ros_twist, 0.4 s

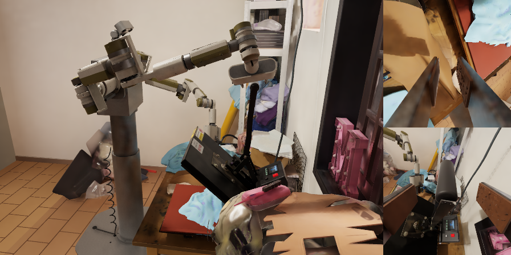R 649 -370 683, 14 89 -43, 97 -5 22, 79. L 489 5 187, 2 -45 -89, -43 -81 40, 22. Camera 532 -1494 905, -10 93 -34, 99 10 0

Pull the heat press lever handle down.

right_twist: {linear: {x: 0.007, y: 0.026, z: -0.012}, angular: {x: 0.00, y: 0.00, z: 0.00}}
right_gripper: {position: 0.078}
left_twist: {linear: {x: 0.000, y: 0.000, z: 0.000}, angular: {x: 0.00, y: 0.00, z: 0.00}}
left_gripper: {position: 0.022}
